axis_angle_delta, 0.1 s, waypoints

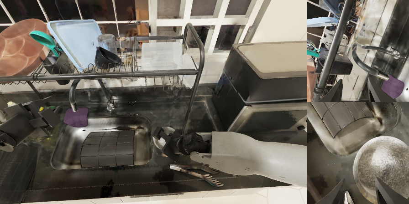R 454 3 159, 39 41 -83, 85 -50 16, 39. L 462 361 438, 94 -22 -24, -31 -36 -88, 34. Base. Head 0 49. Camera 158 59 786, 66 -1 -75, -1 -100 0

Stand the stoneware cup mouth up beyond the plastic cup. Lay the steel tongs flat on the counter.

right position: -1.8 -0.2 -1.8; rotation: -0.30 0.94 0.18 2.5; gripper: 4.0
left position: 0.0 1.0 2.0; rotation: 0.91 -0.41 0.09 5.2; gripper: 3.5
base: 0.0 0.0 0.0
head: 0.0 -0.8
